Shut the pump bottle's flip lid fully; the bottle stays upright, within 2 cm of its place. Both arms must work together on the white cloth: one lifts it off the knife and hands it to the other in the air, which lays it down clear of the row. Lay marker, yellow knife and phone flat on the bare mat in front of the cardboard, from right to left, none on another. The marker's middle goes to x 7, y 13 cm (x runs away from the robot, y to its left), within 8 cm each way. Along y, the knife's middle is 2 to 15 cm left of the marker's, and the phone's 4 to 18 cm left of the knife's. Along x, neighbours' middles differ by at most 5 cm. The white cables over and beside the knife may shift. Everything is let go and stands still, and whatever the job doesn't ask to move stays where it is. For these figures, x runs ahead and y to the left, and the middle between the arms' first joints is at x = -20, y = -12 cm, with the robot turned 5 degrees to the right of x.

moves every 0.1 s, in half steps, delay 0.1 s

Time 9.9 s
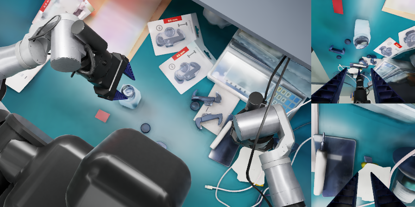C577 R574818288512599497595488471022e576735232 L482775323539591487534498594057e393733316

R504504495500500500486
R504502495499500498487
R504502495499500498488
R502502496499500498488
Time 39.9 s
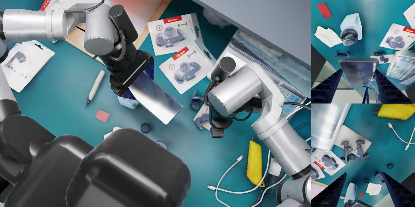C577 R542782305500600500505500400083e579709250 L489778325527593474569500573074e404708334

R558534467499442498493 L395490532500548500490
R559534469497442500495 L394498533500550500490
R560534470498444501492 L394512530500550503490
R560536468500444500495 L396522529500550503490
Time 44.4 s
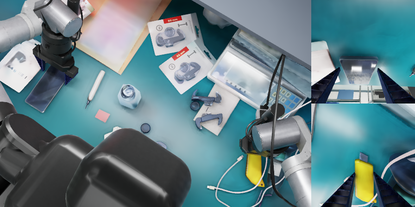C577 R578819283500600502600500492043e586719228 L418819344480592467586501448088e398719328

R490452521541500496490 L518418502502492499500
R483440529554498497490 L536406499502484499500
R466450521542502497490 L569418501502466499500
R448464519526508499490 L593438496502450499500
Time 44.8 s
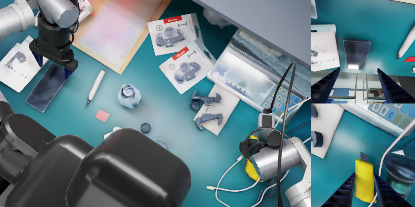C577 R577811287504596529600499490043e590714215 L422803343483592465591501458088e395711329

R434476524513514501490 L604448495500444497500
R431482524504518499490 L604448495500444497500
R432480528493528505490 L606450494502444499500
R445476529484538509490e476542570 L607450493502444499500
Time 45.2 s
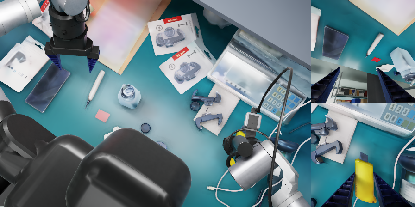C577 R564807290508594534597500477043e588718216 L443792342498592462600501498088e398710331

R458470537481546511490e471536584 L608454488502444499500
R456468535479550512490 L608460480502444499500
R459464539478550510490 L609468470500444497500
R454462539476550512490 L608472466500444497500
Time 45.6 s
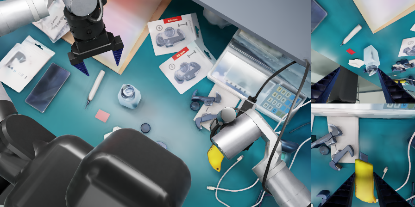C577 R553802295508598515584501446043e582725232 L464784339514593465591502541088e400709332

R460464538487554509490 L607478457502446499500
R465468534499558506490 L606482453503446498500
R462470529501558504490 L604488447500446497500
R457466530501558504490e484480540 L602490443499448498500
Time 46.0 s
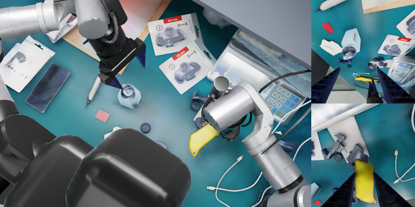C577 R545796300506600504555500417043e576725245 L486780332527593476565501576088e403710333

R457464533501558504490e487472541 L587492449500456497495
R461464532500556503490 L572492457502464499495e543534506
R457464530500556503490 L538496474500482500500e528528502
R457464533501558504490 L514494488
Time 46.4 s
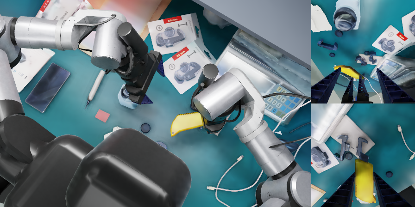C577 R536790305504600501515500401043e572723252 L502779323534593485539501592084e410715335

R457464533501558504490e484470536
R459464531501558504490e486462536
R468468527501546502490
R471476521501536502490
